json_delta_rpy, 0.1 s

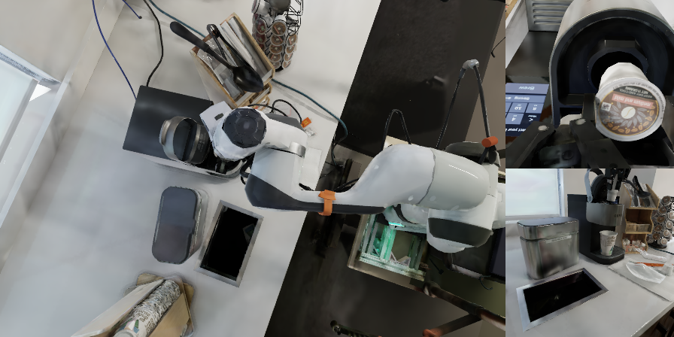R 699 63 355, 22 1 -98, -10 100 -1, 49. Camera 579 167 1163, 3 -10 -99, -95 -32 0

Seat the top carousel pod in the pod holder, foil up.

{"arm": {"grip": 0.23}}
